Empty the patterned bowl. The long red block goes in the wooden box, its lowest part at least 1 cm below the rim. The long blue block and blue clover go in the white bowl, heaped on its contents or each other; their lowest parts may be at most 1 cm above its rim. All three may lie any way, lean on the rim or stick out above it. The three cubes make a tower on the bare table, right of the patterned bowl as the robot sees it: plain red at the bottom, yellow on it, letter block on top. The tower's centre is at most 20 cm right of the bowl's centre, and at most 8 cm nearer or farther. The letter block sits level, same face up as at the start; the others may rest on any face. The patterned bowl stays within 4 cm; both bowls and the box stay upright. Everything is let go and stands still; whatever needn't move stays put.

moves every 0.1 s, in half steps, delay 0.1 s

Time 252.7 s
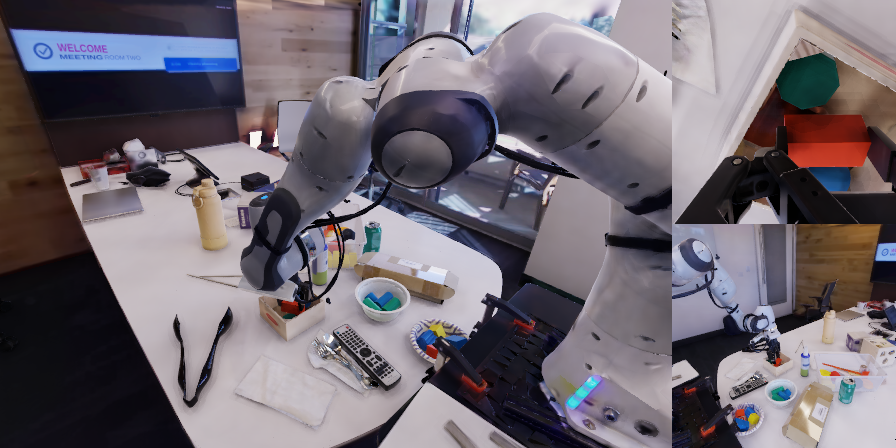C527 R472652423509598517406503533059e527510350

R484508502500502508490
R488506502500502508490
R488506500500502508490
R490506500500502506490
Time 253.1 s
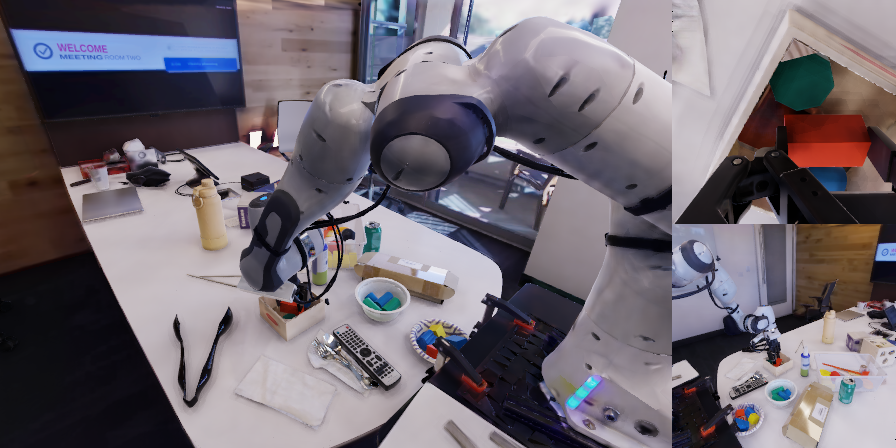C527 R472652423509598517406503533059e527510350

R490506500500502506490
R492506500500500506516
R494504500500500506516
R496502500500500504516
R500502498498500502510
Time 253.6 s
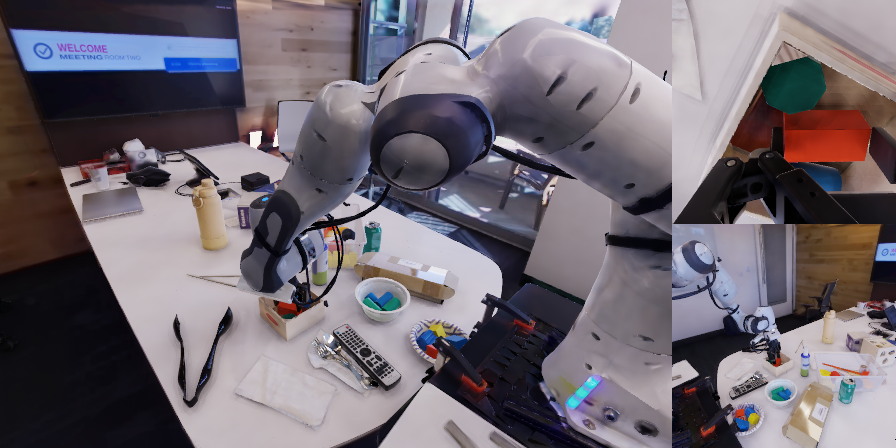C527 R470653424506598517406500534069e527511351

hold
hold
hold
hold
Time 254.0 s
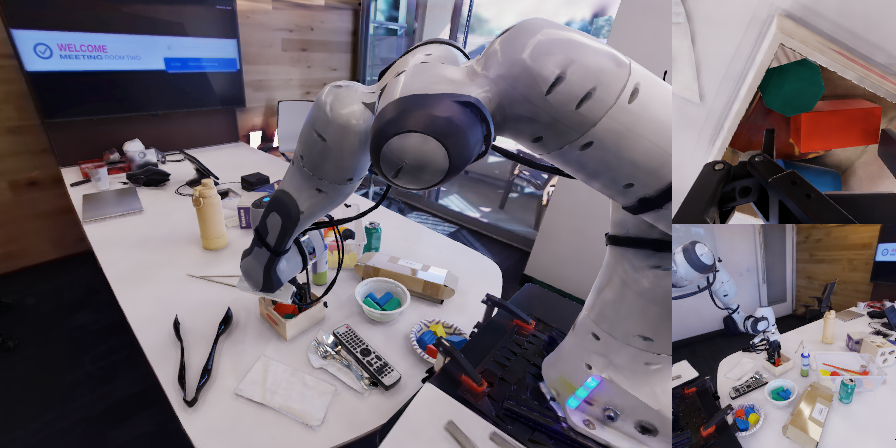C527 R470653423506598516406500534075e527511351

hold
hold
hold
hold
